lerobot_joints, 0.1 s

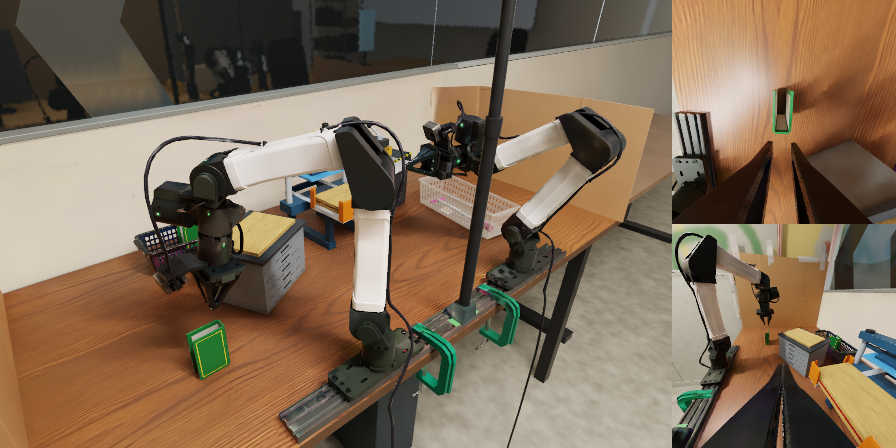R joints 5 61 27 37 -76 0, 235 -70 285, 17 98 0, 98 -17 1, 0. L joints 42 88 76 -67 -6 -51, 213 472 158, 3 17 -98, 100 7 4, 21. Camera -414 679 646, 69 -55 -47, -62 -78 -1
{"right_j1.pos": 4.7, "right_j2.pos": 61.3, "right_j3.pos": 27.2, "right_j4.pos": 36.5, "right_j5.pos": -76.3, "right_j6.pos": 0.4, "right_grip.pos": 0, "left_j1.pos": 41.8, "left_j2.pos": 87.9, "left_j3.pos": 76.5, "left_j4.pos": -67.4, "left_j5.pos": -5.6, "left_j6.pos": -50.7, "left_grip.pos": 23}

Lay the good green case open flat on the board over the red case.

{"right_j1.pos": 4.7, "right_j2.pos": 62.3, "right_j3.pos": 26.2, "right_j4.pos": 39.0, "right_j5.pos": -76.7, "right_j6.pos": 1.6, "right_grip.pos": 0, "left_j1.pos": 42.7, "left_j2.pos": 88.3, "left_j3.pos": 73.2, "left_j4.pos": -65.5, "left_j5.pos": -7.0, "left_j6.pos": -51.1, "left_grip.pos": 22}
